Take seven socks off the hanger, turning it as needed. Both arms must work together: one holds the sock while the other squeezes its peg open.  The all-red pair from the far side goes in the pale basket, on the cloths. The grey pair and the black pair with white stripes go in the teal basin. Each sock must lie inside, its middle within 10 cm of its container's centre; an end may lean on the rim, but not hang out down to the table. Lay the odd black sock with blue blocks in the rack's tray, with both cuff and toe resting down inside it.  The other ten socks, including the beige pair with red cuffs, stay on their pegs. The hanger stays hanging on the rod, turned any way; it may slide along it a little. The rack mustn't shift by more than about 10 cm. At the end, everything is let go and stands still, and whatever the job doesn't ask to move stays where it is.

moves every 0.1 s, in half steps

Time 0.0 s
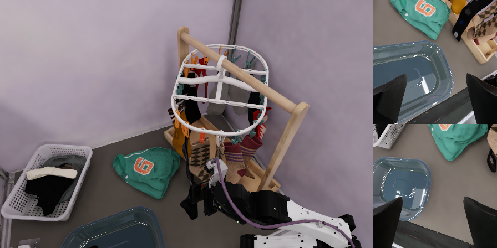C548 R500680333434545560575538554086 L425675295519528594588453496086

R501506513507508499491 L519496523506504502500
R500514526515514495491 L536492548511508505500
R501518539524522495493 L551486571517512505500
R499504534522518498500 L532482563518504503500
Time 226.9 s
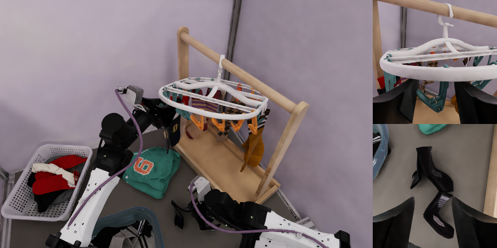C548 R504713338441560554568500574051 L486628389565471570567479429050

hold
hold
R497512503501490487500
R493526506502480475500
R491534507502472464496
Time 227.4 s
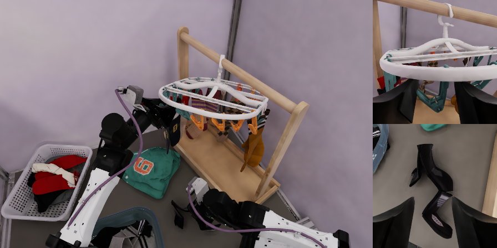C548 R504716338442564551564496577051 L486628389565471570567479429050

R488536508504466460500
R486526507505464461494
R483516510507462464500
R479508513508462466495
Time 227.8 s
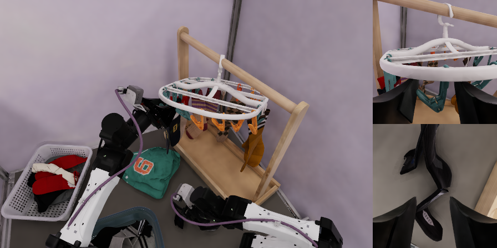C548 R503725339452577541547483587045 L486628389565471570567479429050

R479512513508462466500
R484516513507462464495
R484516513507462464500
R484516513507462464495
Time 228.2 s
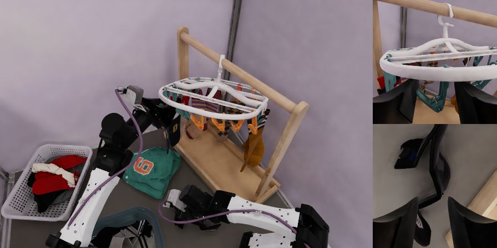C548 R502731340463586534527475593040 L486628389565471570567479429050

R484518513507462464500
R480530516506468470500
R474540520507474479500
R469548526506484490500
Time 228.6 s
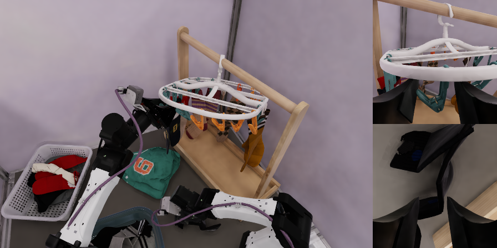C548 R501738341474592528508473596037 L486628389565471570567479429050

R463550532508490501500
R469534526508496506463
R482518518507498505463
R486500514506500507477
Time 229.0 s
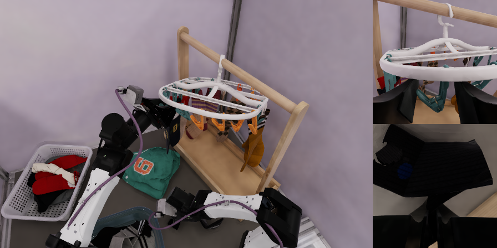C548 R497743344473591530505470595004 L486628389565471570567479429050

R493500506
R496502505
R497502503
R495470507
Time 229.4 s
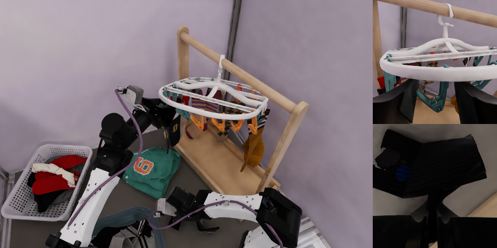C548 R496743345472591531505469595004 L486628389565471570567479429050

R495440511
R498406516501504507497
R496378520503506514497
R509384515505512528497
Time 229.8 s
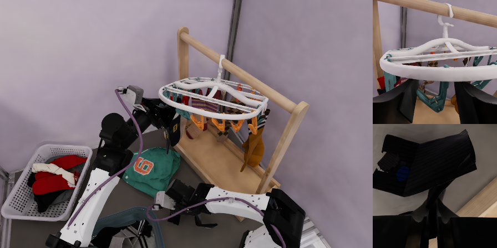C548 R495733348468589532508469595002 L486628389565471570567479429050

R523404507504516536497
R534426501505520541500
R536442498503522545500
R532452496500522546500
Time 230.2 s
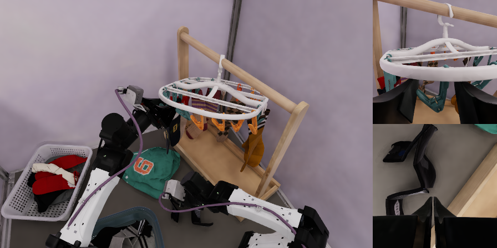C548 R500721349455580540523467592000 L486628389565471570567479429050

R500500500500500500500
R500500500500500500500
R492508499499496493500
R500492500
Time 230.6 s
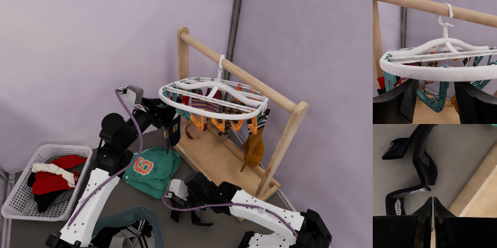C548 R502723349455580539525469592000 L486628389565471570567479429050

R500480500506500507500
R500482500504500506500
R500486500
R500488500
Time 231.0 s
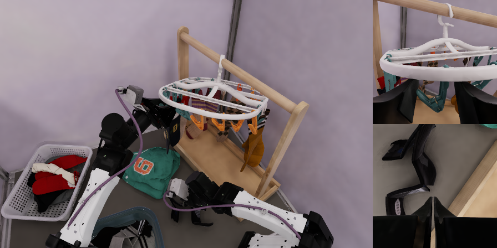C548 R502721349454579540525468591000 L486628389565471570567479429050

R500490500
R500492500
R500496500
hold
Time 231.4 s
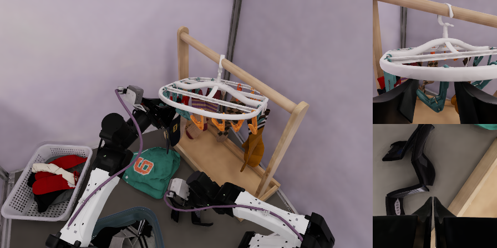C548 R502720349453578541526468591000 L486628389565471570567479429050

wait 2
R492516499498492488538
R483536495497484475538
R474552494497478466531
R471556492497474462500
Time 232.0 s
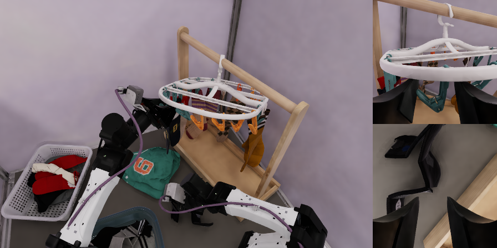C548 R500727348460585535515469594038 L486628389565471570567479429050

R470548498499476465500
R472544505502478470500
R473544513504484480500
R480548516504490486500
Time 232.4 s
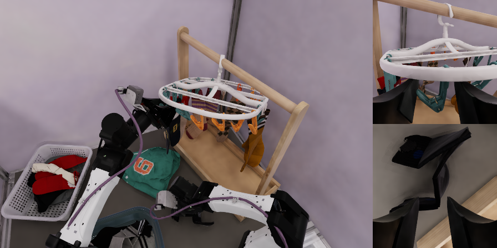C548 R496734348469590529501470595038 L486628389565471570567479429050

R485532515505496493500
R485532515
R488534514
R490540513
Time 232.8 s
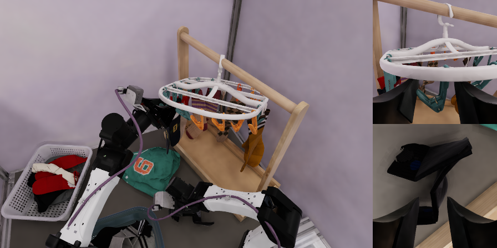C548 R493738350468590530500468595038 L486628389565471570567479429050

R496534509
R498530510
R499526508
R499530508
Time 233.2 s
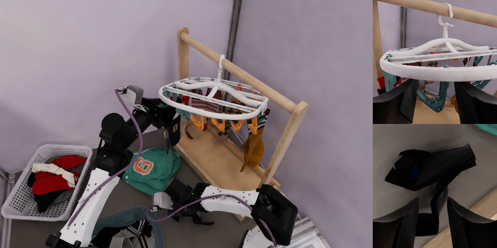C548 R492740351468590530499468595038 L486628389565471570567479429050

R501534507
R501534509
R501530507
R502524505501500498462
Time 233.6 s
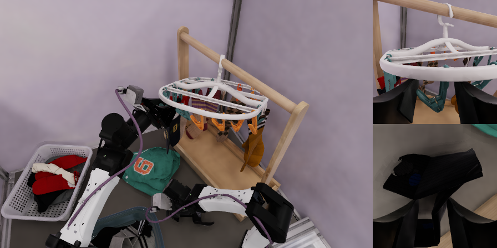C548 R491743351468590530498468595031 L486628389565471570567479429050

R505518504501502498462
R507516503500502496476
R508516501500502496495
R507516499498502495495
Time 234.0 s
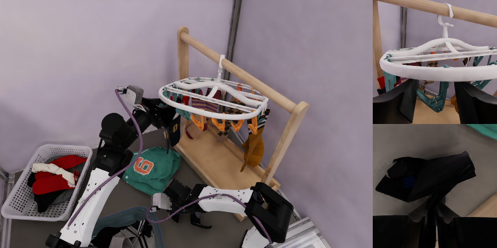C548 R490743352467589531499467594006 L486628389565471570567479429050

R508516497498502495495
R508516497
R509516495
R511514494496500494495
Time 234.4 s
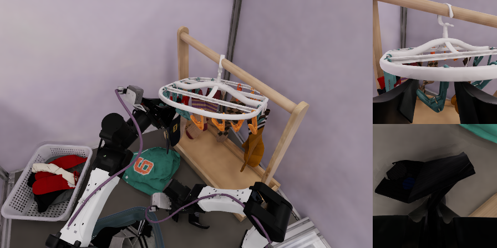C548 R490744353467589532499466594006 L486628389565471570567479429050

R514514493496500494495
R515514491496500494495
R515514491496500494496
R515514491494500493496
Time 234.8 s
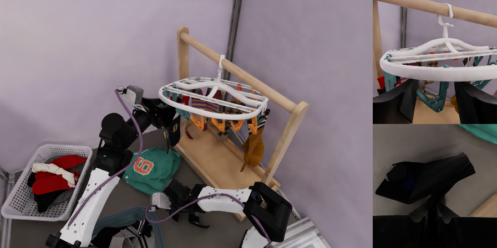C548 R489744353467588533500465594005 L486628389565471570567479429050

R515512489494500493496
R515512489494500493496
R515512489494500493496
R515512489494500493496
R515512491494500493496
R516512492496500494496
R516484492496500494496
R516456492496500494496
R516428492496500494496
R511400494
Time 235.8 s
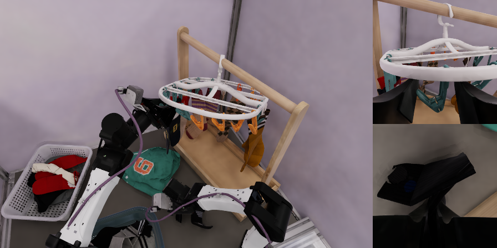C548 R493743351473592529497469595005 L486628389565471570567479429050

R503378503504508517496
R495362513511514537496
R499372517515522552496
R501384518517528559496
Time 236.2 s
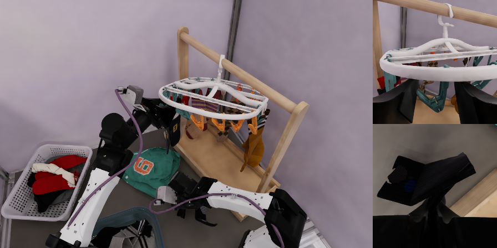C548 R497730352467589532506468595004 L486628389565471570567479429050

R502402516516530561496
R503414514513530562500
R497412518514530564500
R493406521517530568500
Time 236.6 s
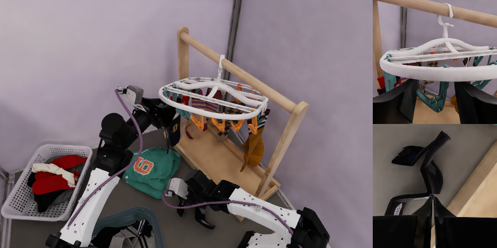C548 R503723352456580541527468591000 L486628388565471570567479429050

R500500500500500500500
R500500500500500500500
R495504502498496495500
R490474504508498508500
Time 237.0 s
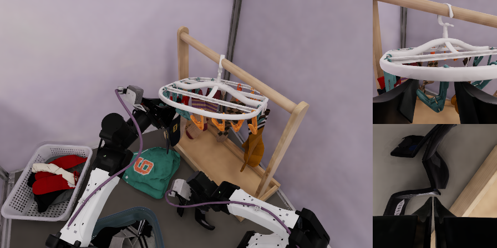C548 R506729351461584537528473592000 L486628388565471570567479429050

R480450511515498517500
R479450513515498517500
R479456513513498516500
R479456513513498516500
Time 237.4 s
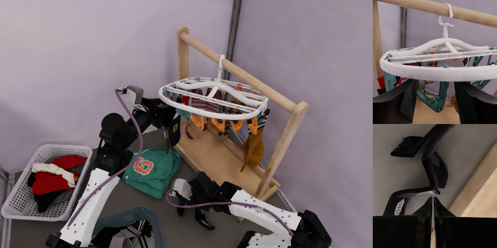C548 R506728351460583538529472592000 L486628388565471570567479429050

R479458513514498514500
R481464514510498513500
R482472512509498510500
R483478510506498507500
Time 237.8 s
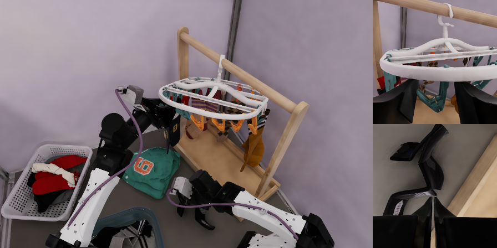C548 R505724352456580541530470591000 L486628388565471570567479429050

R488486508505500504500
R492492503
hold
hold
